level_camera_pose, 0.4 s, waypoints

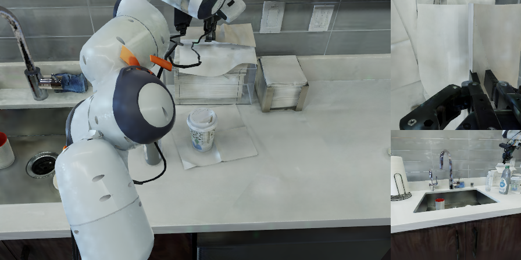R 41 601 986, -4 91 41, -1 -41 91, 15. Camera 862, 0 72 70, 100 0 0
R510650496496591541499459591015

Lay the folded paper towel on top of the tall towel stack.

R507657501500595530499470595000
